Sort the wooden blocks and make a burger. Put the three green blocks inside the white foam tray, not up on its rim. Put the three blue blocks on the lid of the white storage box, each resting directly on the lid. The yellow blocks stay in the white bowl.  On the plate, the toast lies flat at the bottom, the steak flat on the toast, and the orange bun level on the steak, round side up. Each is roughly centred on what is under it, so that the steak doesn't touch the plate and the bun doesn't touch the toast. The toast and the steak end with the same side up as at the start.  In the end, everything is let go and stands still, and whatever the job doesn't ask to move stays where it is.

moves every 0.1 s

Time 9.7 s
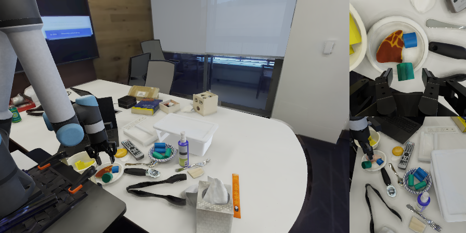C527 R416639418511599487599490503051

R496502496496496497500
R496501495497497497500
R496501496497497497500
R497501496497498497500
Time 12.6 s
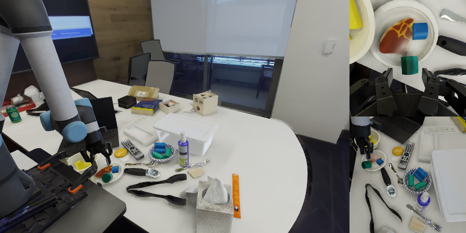C527 R413641415523592468597482518051

R501498510484500500500
R500495511485499499500
R500493510488499498500
R500495507493499499500
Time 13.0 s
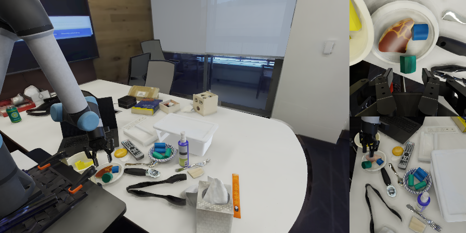C527 R413640419524583450597486522051

R500497503497500499500
hold
hold
hold
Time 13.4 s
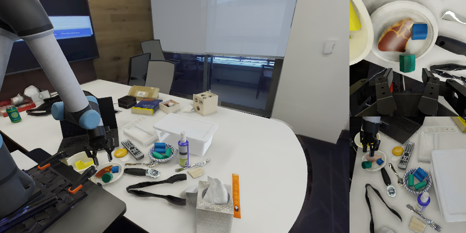C527 R413639419524582449596485522051

hold
R501505498499500501500
R503510496
R505514493
R505513493
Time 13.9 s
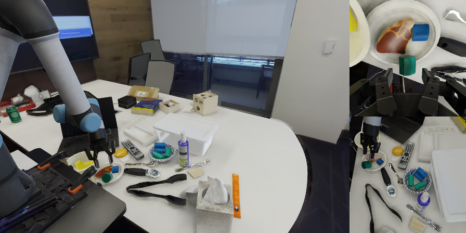C527 R414643418523582448597486522051

R503509494499500501500
R502507495
R502508494
R503509494
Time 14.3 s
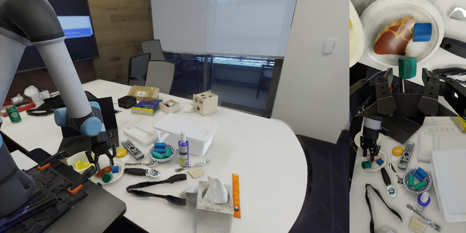C527 R415646416523582448597487522051

R503508494
R502507494
R502507494
R502506495
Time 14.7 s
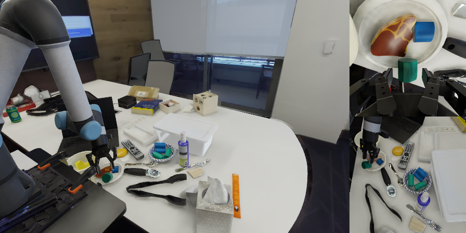C527 R415648414523582448597487522051

R502506496
R501505495
R501505495
R501504496
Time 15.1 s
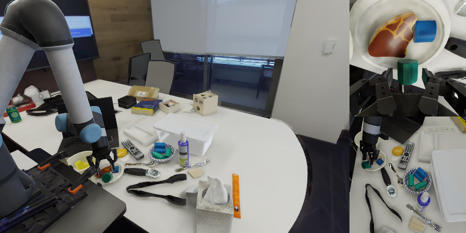C527 R416650413523582448597487522051

R502504497
R501503497
R501503497
R501503497
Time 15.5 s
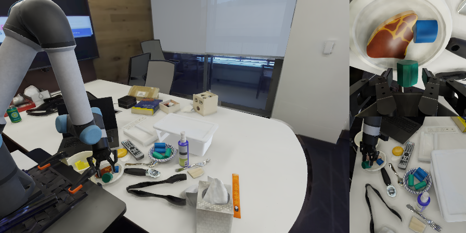C527 R416651412523582448597487522051

R501503497
R501503497
R501502497
R501502497
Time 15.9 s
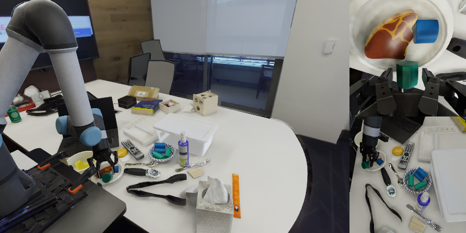C527 R417652412523582448597487522051

R501502497
R500503497
R501503497
R501502497
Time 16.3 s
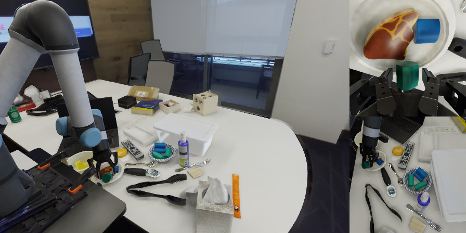C527 R417653411523582448597487522051

R501502498
R500502498
R500502498
hold
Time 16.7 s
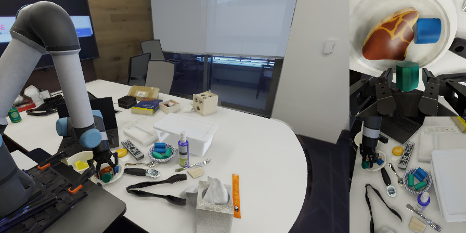C527 R417654411523582448597487522051

hold
hold
R500500499500500500460
R500500499500500500460
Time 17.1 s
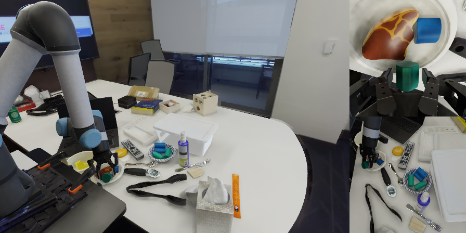C527 R417654411523582448597487522043

R500500499500500500460
R500499500500500500464
R500499500500500500464
R500499500500500500464
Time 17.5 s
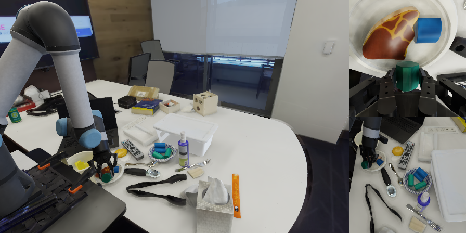C527 R417654410523582448597487522037

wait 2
R500496503
R500485508
R500469515
R499454520
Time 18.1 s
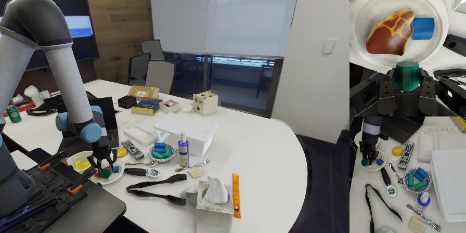C527 R417647413522582447597488522037

R496444521
R493439519
R490441515
R490451510
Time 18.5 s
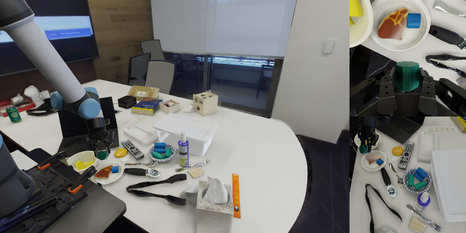C527 R414626419523582447597488522036

R492467506
R497485503
R499495502
hold
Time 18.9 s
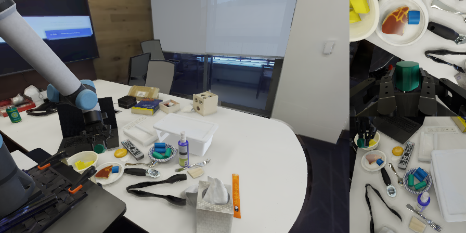C527 R413620420523582447597488522036

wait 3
R502501507501499501490
R508506521503497504490
R517513543506494509490
R526521563509490514490
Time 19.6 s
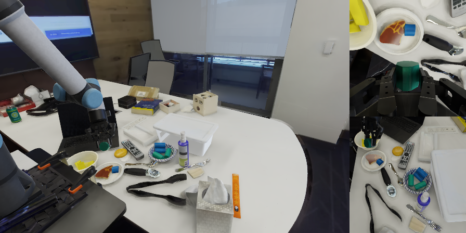C527 R417623430519586453596493527036

R534527580511486516490
R539531590514482517490
R543534595516480517490
R546535595517478516490
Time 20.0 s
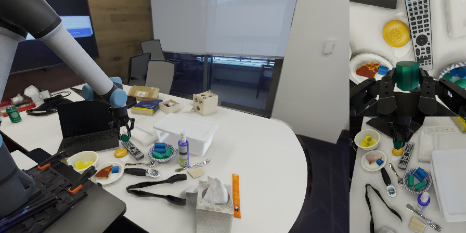C527 R432634462509596473588505547036

R546535590517478513490
R542532580517479510490
R536527567515482507490
R528522550512485505490
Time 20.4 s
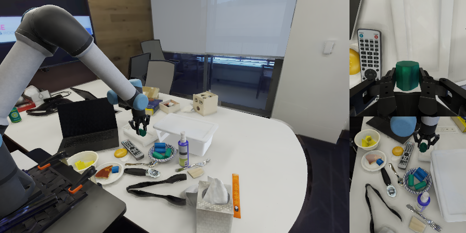C527 R447644490501600495572503569036

R518514531507490503490
R509508512503495501490
R503503503
R501503499
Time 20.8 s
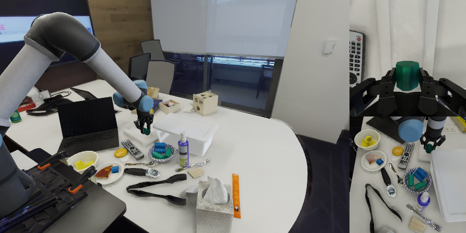C527 R450646496500600500568500574036

R500502499
R500503499
R500502499
R500502499
hold
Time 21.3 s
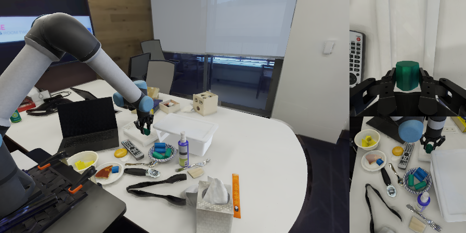C527 R450647496500600500568500574036

hold
R500503500500500501490
R500505500
R500506500501500502490
R500505500
R500503500
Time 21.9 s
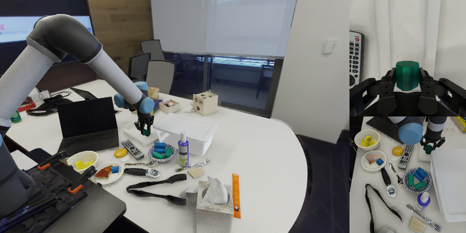C527 R450649496498600500568501574036

R499504500
R500504500
R500505500
R500504501
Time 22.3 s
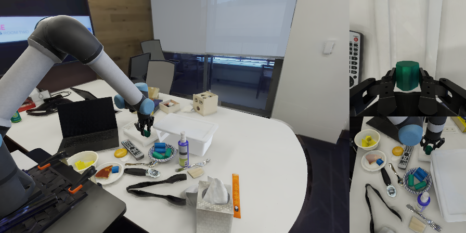C527 R450650496498600500568501574036

R500503501
R500502501
R499502501
R499503501
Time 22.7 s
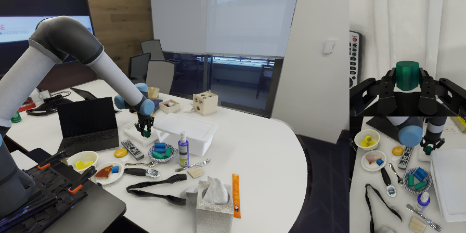C527 R450651496498600500568501574036

R499503501
R500503501
R500503501
R500503501
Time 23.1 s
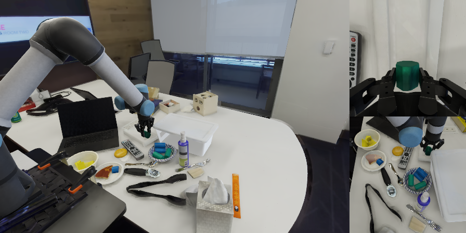C527 R450652496498600500568501574036

R500503501
R500503501
R500502501
hold
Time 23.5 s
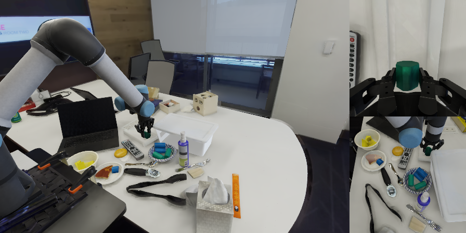C527 R450653496498600500568501574036

hold
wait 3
R499500500500500500540
R499500500500500500540
R499500500500500500540
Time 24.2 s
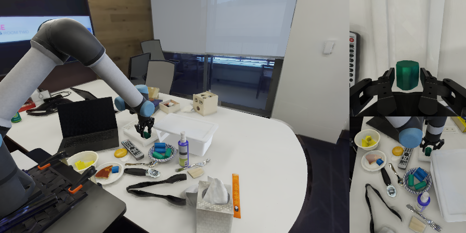C527 R450653496498600500568501574044

R500500500500500500539
R500499500500500501527
R500499500500500501514
hold
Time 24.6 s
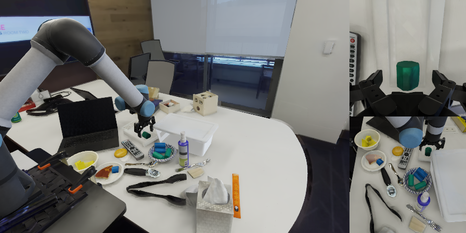C527 R450653496497600500568502574084

hold
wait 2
R501491500
R500474500
R500467500
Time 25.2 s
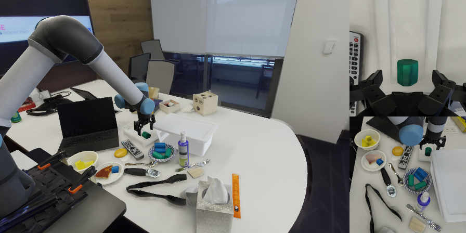C527 R450650496497600500568502574084

R500477500
R500493500
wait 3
R499499499500501500500
R496498496500505500500
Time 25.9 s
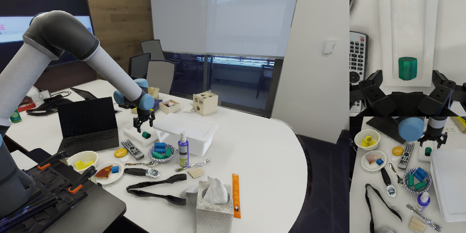C527 R450644496497600500568501573084

R492496491499510501500
R487495487498516501500
R484493483498521502500
R481492480497525502500
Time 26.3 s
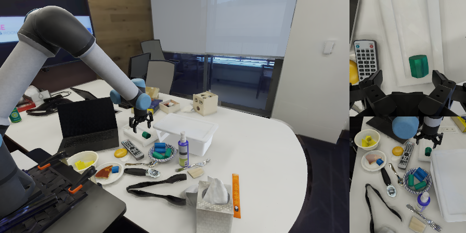C527 R446643492496600499580504560084

R478491478497527502500
R477491476496529502500
R476492475496529501500
R476492475495530501500
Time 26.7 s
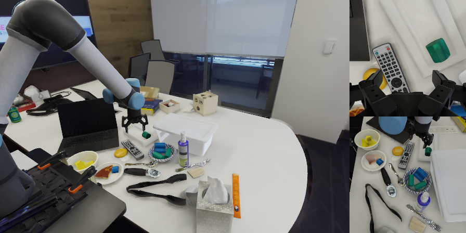C527 R436640482492600496597509524084

R476492476495528501500
R477492477496527501500
R479493479496523501500
R482495482497520500500
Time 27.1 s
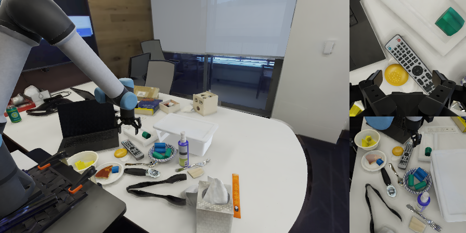C527 R428637474489599493599510491084

R487496487497515500500
R492497492498509500500
R496498497499504500500
R498499499
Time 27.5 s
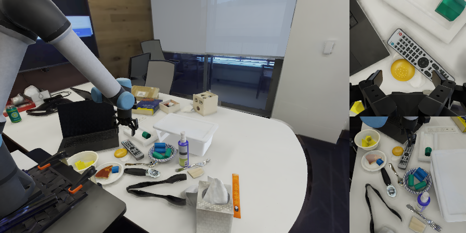C527 R426636471488599492597510480084

hold
hold
hold
R500504493500503500500
R500514474499512501500
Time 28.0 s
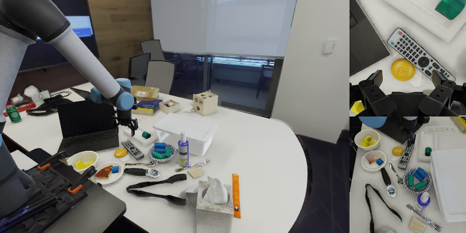C527 R425637471488599493597510479084

R498526448497524501500
R493534425495535502500
R484534414494541502500
R475529413494543503500
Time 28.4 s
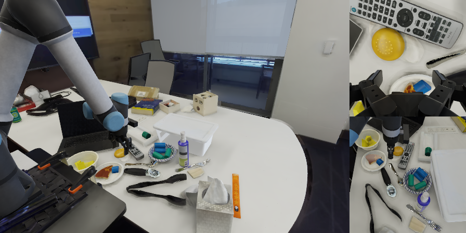C527 R421648444483598493578509439084

R469521422494540502500
R470513439495532502500
R478507461497521502500
R490503483499510501500
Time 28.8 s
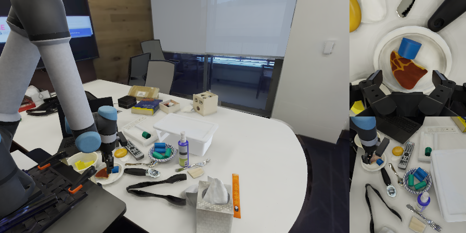C527 R412652424479598495552507415084

R498502495500503501500
hold
hold
hold
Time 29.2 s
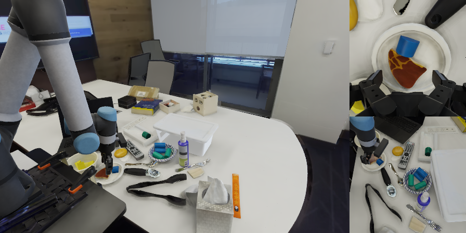C527 R411652423478597496550507414084

hold
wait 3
R500503500499501500500
R499505500
R499506500498501501500
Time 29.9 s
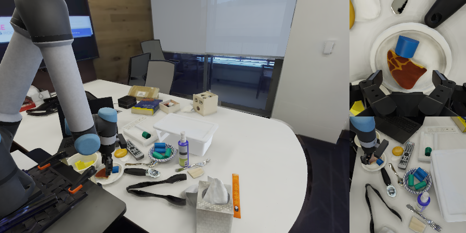C527 R411654423478597495549507413084

R499506500
R499505500
R499505499
R499504500
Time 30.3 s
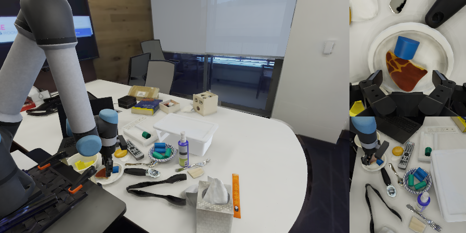C527 R411656423477597494548506413084

R499504500
R499504500
R499503499
R499503500
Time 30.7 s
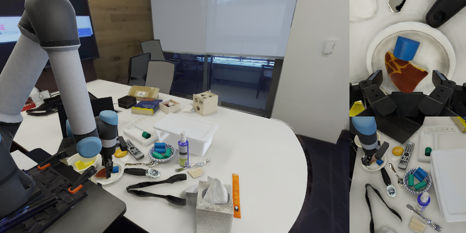C527 R410657423477597494548506413084

R499503500
R499503500
R499503499
R499503500
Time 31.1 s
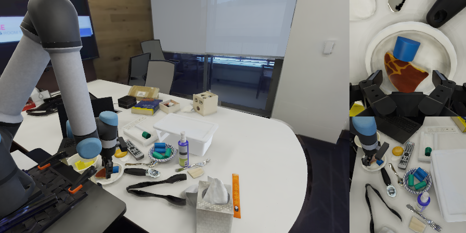C527 R410658423477597494548506413084

R499503500
R499502500
R499502499
R499503499
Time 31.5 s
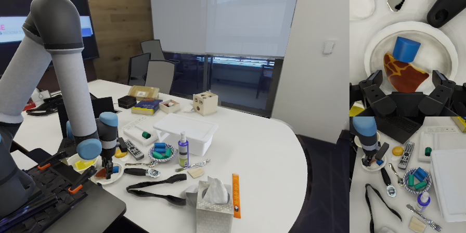C527 R410659423477597494548506413084

R498503499
R499502500
hold
hold
hold
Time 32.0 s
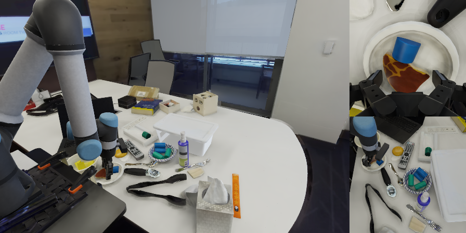C527 R410659423477597494548506413084

R499499500500500500460
R499499500500500500460
R499498500500500500460
R499498500500500500460
